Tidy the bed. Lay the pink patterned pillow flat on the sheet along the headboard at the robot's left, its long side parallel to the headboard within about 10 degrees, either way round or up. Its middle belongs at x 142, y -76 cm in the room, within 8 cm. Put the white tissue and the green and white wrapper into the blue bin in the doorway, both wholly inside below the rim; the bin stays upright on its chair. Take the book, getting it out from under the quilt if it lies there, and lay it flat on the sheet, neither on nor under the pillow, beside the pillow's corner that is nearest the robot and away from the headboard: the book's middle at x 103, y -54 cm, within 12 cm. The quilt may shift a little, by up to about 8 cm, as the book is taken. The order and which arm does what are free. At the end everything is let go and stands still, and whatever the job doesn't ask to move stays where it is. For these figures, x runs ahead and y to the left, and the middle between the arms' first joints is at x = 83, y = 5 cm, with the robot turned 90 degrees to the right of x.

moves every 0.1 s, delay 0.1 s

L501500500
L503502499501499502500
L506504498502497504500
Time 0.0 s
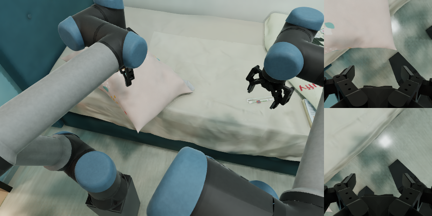C553 R585642365501600498560498420085 L461643390497600498562500422085

L510507496503495506500
L514510494505493509500
L518512493507491511500
L521514492509490513500
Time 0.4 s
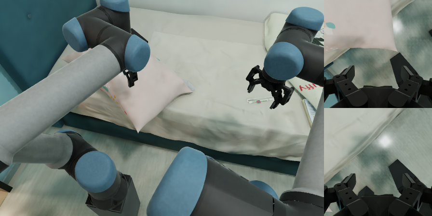C553 R585642365501600498560498420085 L463643390493600501565505424085

L524515491512489513500
L527515491515488513500
L530514491518488512500
L532513492521488511500
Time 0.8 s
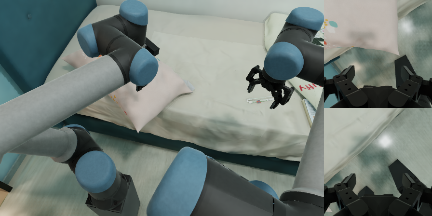C553 R585642365501600498560498420085 L469646388483598509570519431085

L535512492524489508500
L537510492525489505500
L538508492527491502500
L539506492527492499500
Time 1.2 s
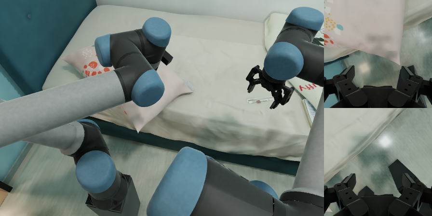C553 R585642365501600498560498420085 L478649387474593525574536444085

L538505492526493497500
L537503492524494495500
L534502492522496494500
L530502492519497494500
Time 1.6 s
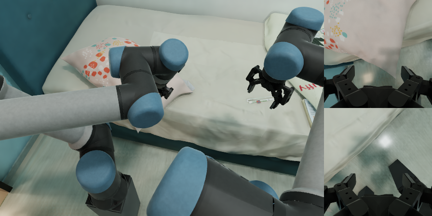C553 R585642365501600498560498420085 L488649385474587543579545457085

L524501493516498494500
L517501494511499495500
L511502496507499497500
L505502497504500499500
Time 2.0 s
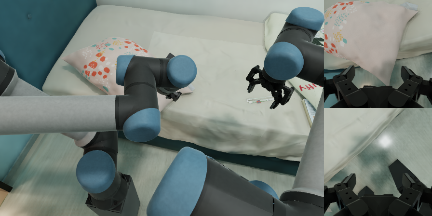C553 R585642365501600498560498420085 L494649384477581554582546466085

L502502499
L499502499
L498502500
L498502500
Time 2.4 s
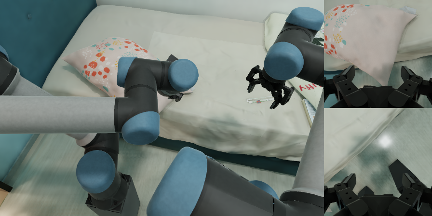C553 R585642365501600498560498420085 L496649383478580556583546467085

L498502500
L498502500
hold
hold
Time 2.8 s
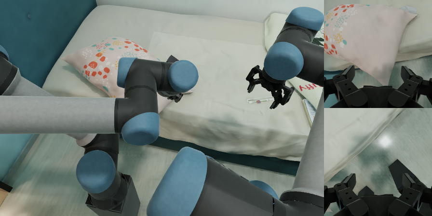C553 R585642365501600498560498420085 L495650383477580556582547467085

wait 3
L502502500500498499500
L504511500499494496500
L507525500498488493500
L510542501496481489500
